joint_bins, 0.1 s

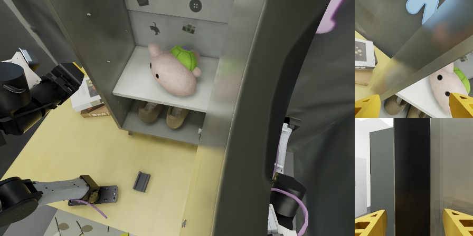R joints 157 54 46 55 55 -42, -158 -93 485, -3 91 42, 100 3 1, 49. L joints -46 68 123 -79 -29 -53, 206 213 516, 91 -23 -35, 4 -79 61, 63. Camera -153 -39 889, 50 -3 -86, -7 -100 0

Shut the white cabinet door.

128 128 128 128 128 128 136 147 127 128 130 142 133 173
